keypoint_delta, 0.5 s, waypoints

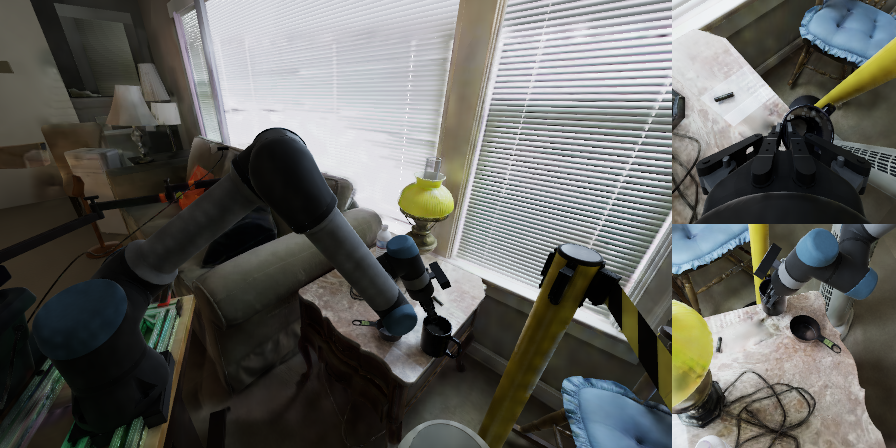R 299 635 622, 44 90 2, 4 0 -100, 8. Camera 732, 0 45 89, 100 0 0

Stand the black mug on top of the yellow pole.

R499366488502501491501500507
